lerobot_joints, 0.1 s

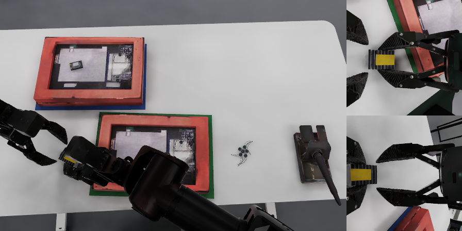R joints -27 0 60 -83 -14 41 8, 390 261 17, 33 72 -61, 91 -41 0, 36. L joints -36 49 -42 -68 -8 -22 -84, 406 292 23, -19 -42 -88, -91 41 0, 51. Camera 161 -5 859, 39 -2 -92, -1 -100 2
{"right_j1.pos": -26.7, "right_j2.pos": -0.4, "right_j3.pos": 59.7, "right_j4.pos": -83.5, "right_j5.pos": -13.5, "right_j6.pos": 40.9, "right_j7.pos": 8.2, "right_grip.pos": 38, "left_j1.pos": -36.1, "left_j2.pos": 48.8, "left_j3.pos": -41.6, "left_j4.pos": -67.7, "left_j5.pos": -7.8, "left_j6.pos": -22.1, "left_j7.pos": -83.8, "left_grip.pos": 54}

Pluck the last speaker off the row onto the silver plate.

{"right_j1.pos": -26.7, "right_j2.pos": -0.4, "right_j3.pos": 59.7, "right_j4.pos": -83.5, "right_j5.pos": -13.6, "right_j6.pos": 40.8, "right_j7.pos": 8.2, "right_grip.pos": 0, "left_j1.pos": -35.9, "left_j2.pos": 48.8, "left_j3.pos": -41.6, "left_j4.pos": -67.1, "left_j5.pos": -7.6, "left_j6.pos": -23.3, "left_j7.pos": -83.7, "left_grip.pos": 12}
